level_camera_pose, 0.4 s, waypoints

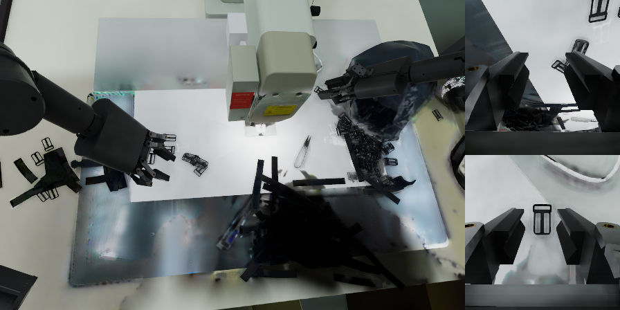R 330 613 388, -46 84 30, 56 1 83, 32. L -98 560 137, 41 91 -9, 21 0 98, 34. Camera 640, 9 95 29, 100 -9 0
R583653347454584530556501583032 L475640284541591491521500598034

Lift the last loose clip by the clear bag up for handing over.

R582653347455584530556500583014 L475640284541591491521500598036
